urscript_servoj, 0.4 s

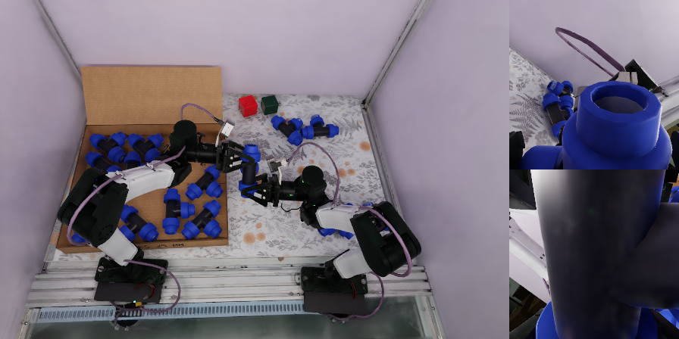R joints 31 83 23 59 -59 42, 205 -17 207, 1 100 -1, 73 -2 -68, 55. L joints -30 90 48 40 61 -44, 273 -20 264, -1 -100 -2, -69 -1 73, 93. Camera -182 3 989, 50 -5 -87, 3 -100 7
servoj([0.5392, 1.4409, 0.3972, 1.0277, -1.0276, 0.7348]) # right
rq_move(105) # right
servoj([-0.5227, 1.5781, 0.8331, 0.6977, 1.0684, -0.7624]) # left
rq_move(1) # left

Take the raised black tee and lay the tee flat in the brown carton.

servoj([0.5392, 1.4409, 0.3972, 1.0297, -1.0276, 0.7326]) # right
rq_move(145) # right
servoj([-0.5255, 1.5791, 0.8545, 0.7219, 1.0714, -0.7659]) # left
